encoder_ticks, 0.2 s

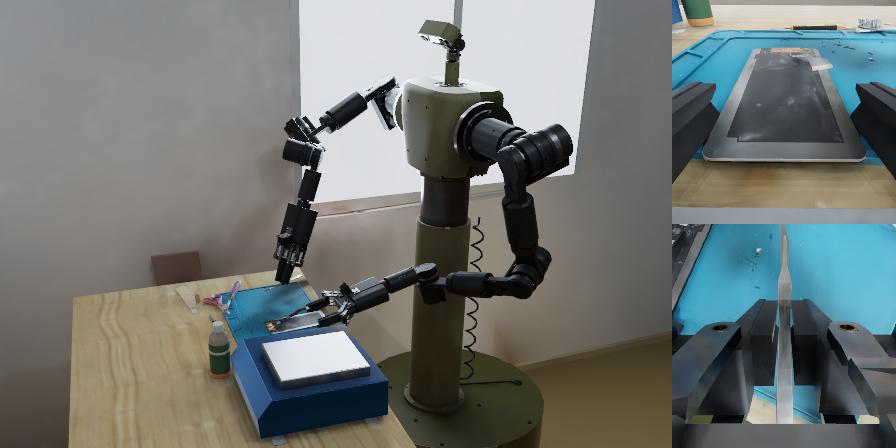R joints -29 98 27 -69 36 85 38, 487 2 72, 36 18 -91, 43 -90 -1, 8. L joints -70 -98 149 -78 104 62 -100, 449 143 14, 97 3 -23, 3 -100 0, 75. Camera 943 1679 859, -32 -88 -34, -94 34 0
1722,3165,2350,1267,2462,3019,2484,8,1249,935,3745,1157,3233,2758,913,75

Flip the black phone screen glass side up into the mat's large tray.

1733,3164,2352,1262,2472,3029,2468,2,1249,934,3743,1161,3232,2758,912,77
